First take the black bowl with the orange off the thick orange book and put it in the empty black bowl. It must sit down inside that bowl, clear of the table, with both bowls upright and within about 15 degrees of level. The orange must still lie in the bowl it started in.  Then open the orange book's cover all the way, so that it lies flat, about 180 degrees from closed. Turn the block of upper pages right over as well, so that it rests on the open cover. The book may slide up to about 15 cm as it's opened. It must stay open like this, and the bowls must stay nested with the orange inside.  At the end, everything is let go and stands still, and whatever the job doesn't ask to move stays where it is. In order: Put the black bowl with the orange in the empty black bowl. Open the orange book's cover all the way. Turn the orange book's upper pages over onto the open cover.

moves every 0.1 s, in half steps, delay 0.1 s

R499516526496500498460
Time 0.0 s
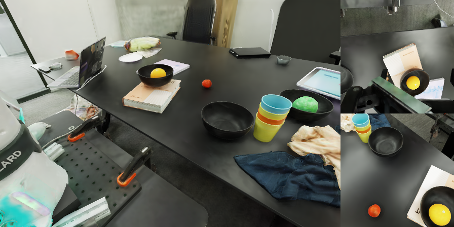C536 R464497358488596525426475563089e401436246

R499532550494500496460
R500536558494500494460
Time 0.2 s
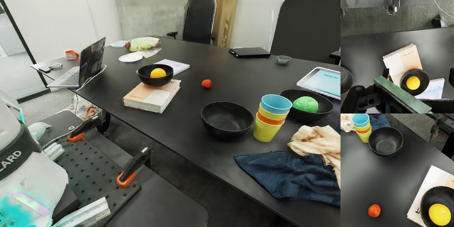C536 R464498358488596524426475562081e401435247

R498546574492502494460
R496550584490502496470
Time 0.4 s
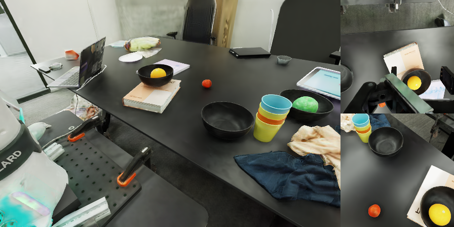C536 R464500362491597522425478563061e403433249

R496552592490502496479
R498538574492502498489
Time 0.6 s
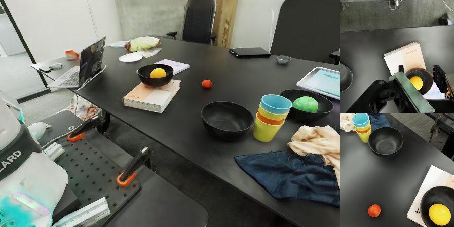C536 R464504367493598520425481563042e405429253

R498534580492502498500
R498532586492502496500
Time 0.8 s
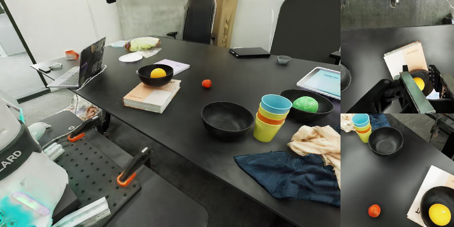C536 R464508371494598517424484564035e408426258

R499538598492502496500
R496530580494502498500
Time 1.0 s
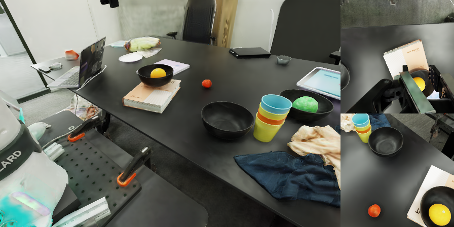C536 R464511376496599516424486564035e411423263

R498534584492502498500
R500536588492502496500
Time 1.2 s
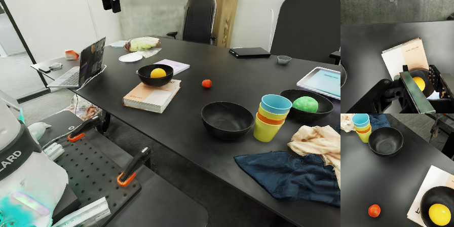C536 R463514381497599514424488564035e413420269

R503542596492502494500
R504532578492502494500
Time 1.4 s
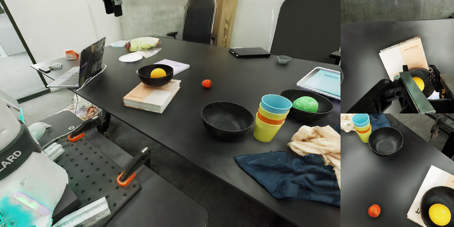C536 R462517386497599512424490565035e416418274

R508536580492502494500
R510538586490502492500
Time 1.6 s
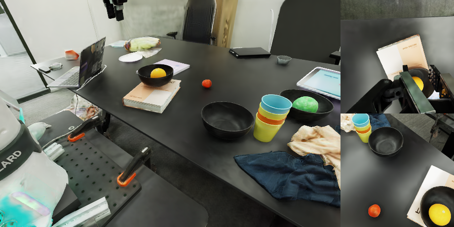C536 R461520391499599510424492565035e419416280

R512544596490502492500
R510534580492502494500
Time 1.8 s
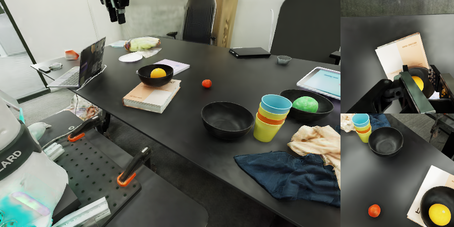C536 R461523395501600508424495565035e422415286

R510538584492502494500
R512540588492502494500
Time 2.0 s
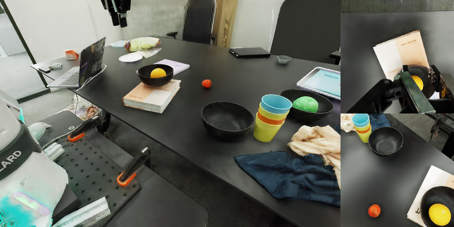C536 R461526400502600505424498565035e426414293

R511544596492502492500
R508536580494502496500
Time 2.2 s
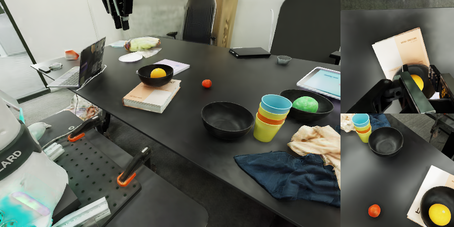C536 R461529404504600503424501565035e429414299

R508540586494502496500
R510542590494502494500
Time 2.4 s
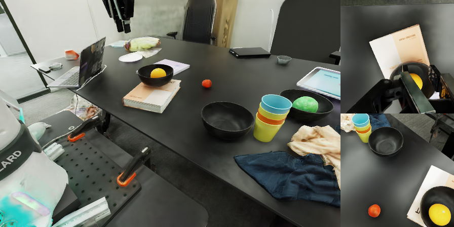C536 R461532409506600501424504564035e433415305

R511546598492502492500
R506536582494502496500
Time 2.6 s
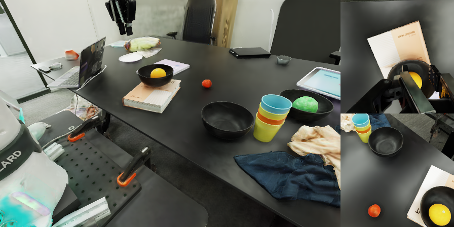C536 R462535414508600499424507564035e437416311

R502540584494504496500
R502540586492504496500
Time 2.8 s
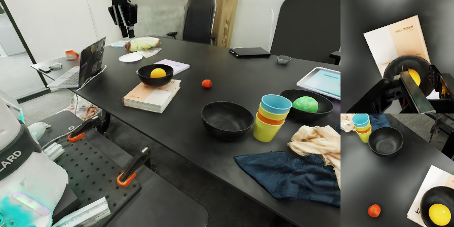C536 R462538419509600498424508564035e440418317

R500544594490502494500
R498534576490502496500
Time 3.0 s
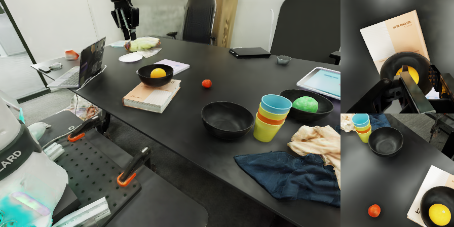C536 R462541424511599497424510564035e444421322

R500540578490502496500
R504544580490504494500
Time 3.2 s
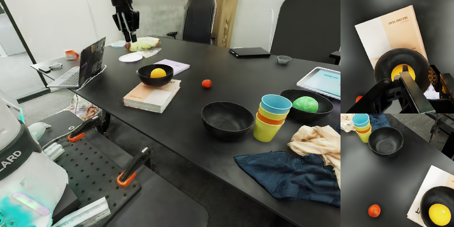C536 R461545429511599495424512564035e447424328

R508550588490504492500
R508540572492504494500
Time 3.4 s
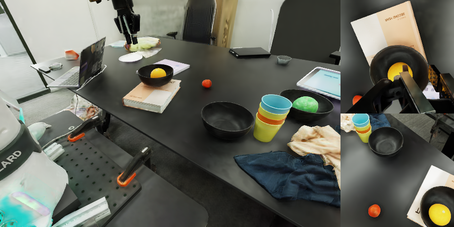C536 R461548434513599493424514564035e449427333

R508548570492502494500
R512550566492502494500
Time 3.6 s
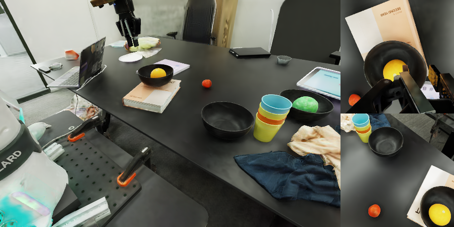C536 R461551438513599491424516564035e451431339

R514548564492502494500
R512546558494504494500
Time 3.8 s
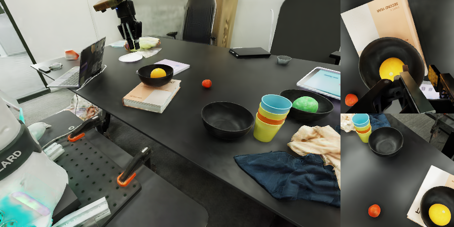C536 R461555442514598490424518563035e452435343

R511534548496504496500
R513526540496502496500
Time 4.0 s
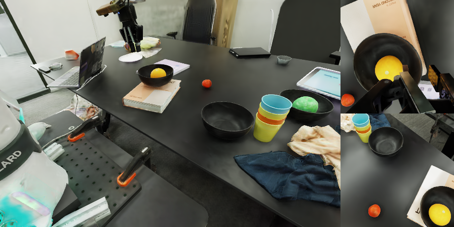C536 R462559445515598488425519563035e453439347

R513520532
R513516528
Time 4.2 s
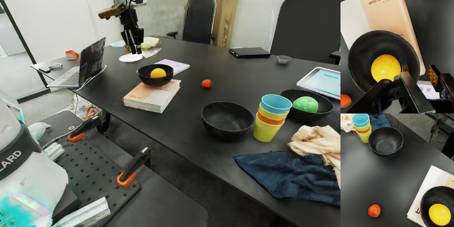C536 R462562448514598488425519563035e453442350

R511514524
R511514522
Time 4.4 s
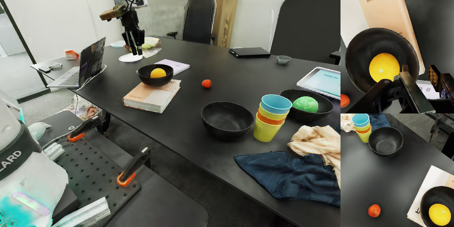C536 R462563449514598488425519563035e453443351

R511512520
R511512520
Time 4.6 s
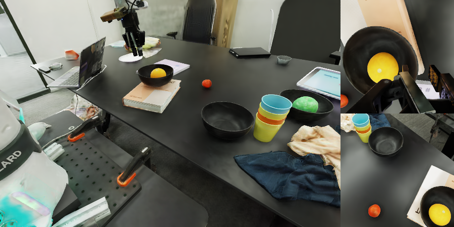C536 R462565449514598488425519563035e454445352

R511510520
R510506518
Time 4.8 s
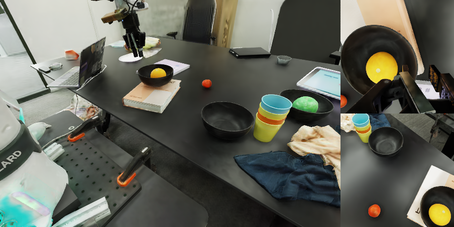C536 R463566450514598487425519563035e454446353

R508502514
R508498512
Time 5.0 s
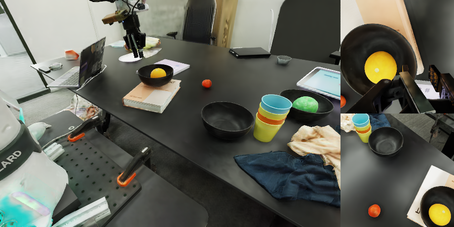C536 R463567451514598487425519563035e454447354

R508496510
R508494508
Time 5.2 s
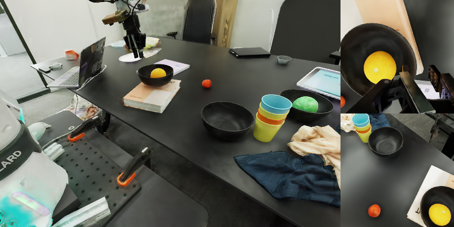C536 R463567451514598487425519563035e454447354

R508494508
R506496508
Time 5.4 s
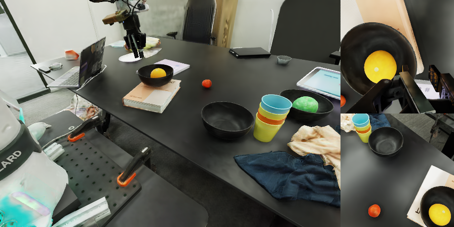C536 R463567451515598487425520563035e454447354

R504498506
hold
